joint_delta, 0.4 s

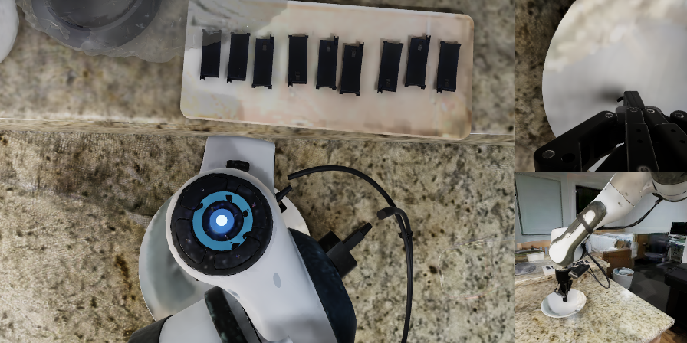R joints 9 27 16 -111 -10 138 -10, 566 251 26, 0 0 -100, -65 76 0, 1. Camera 554 222 803, 12 1 -99, 3 -100 -1

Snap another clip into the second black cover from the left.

R505515496502495512510501
